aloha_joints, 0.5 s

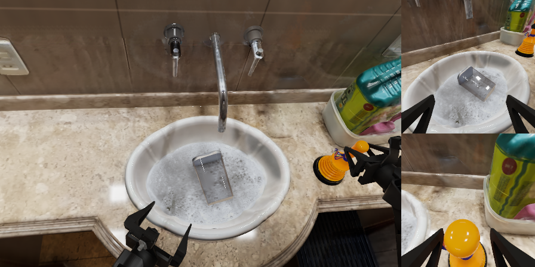R joints -33 38 6 -79 -43 11 46, 715 -394 153, 89 16 -43, 17 -99 -1, 59. L joints 13 -25 -23 117 32 1 -39, 560 104 143, 81 -54 -21, -55 -83 0, 94. Torso joints 100. Base. Camera 429 108 794, 46 -12 -88, -6 -99 10
[0.230, -0.445, -0.398, 2.045, 0.554, 0.018, -0.672, 0.94, -0.574, 0.661, 0.110, -1.376, -0.742, 0.191, 0.807, 0.59, 0.100, 0.000, 0.000, 0.000]

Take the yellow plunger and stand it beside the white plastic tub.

[0.230, -0.445, -0.398, 2.045, 0.554, 0.018, -0.672, 0.95, -0.410, 0.750, -0.021, -1.595, -0.830, 0.125, 0.919, 0.80, 0.100, 0.000, 0.000, 0.000]
